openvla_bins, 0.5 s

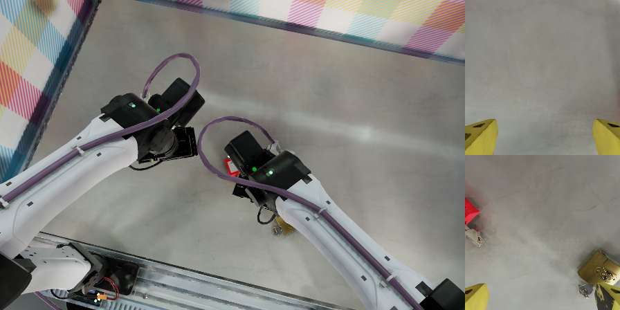R 72 88 670, 5 20 98, 94 33 -12, 75. L -140 -14 665, -6 11 99, 98 -16 8, 67. Camera 748, 1 -27 -96

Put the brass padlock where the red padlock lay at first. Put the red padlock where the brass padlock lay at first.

141 145 128 127 136 160 207 174 136 139 123 128 122 185
